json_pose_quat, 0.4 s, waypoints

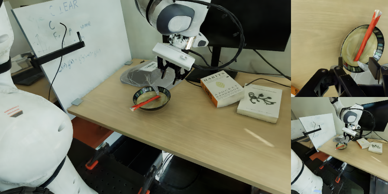R 530 -17 225, 2 34 -94, -2 94 34, 50. Camera -35 -304 602, 65 48 -58, 52 -85 -12
{"arm": {"position": [0.530, -0.017, 0.225], "rotation": [0.013, -0.009, 0.985, 0.170], "gripper": 0.050}}

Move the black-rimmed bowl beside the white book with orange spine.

{"arm": {"position": [0.604, -0.006, 0.101], "rotation": [-0.019, -0.065, 0.960, 0.272]}}
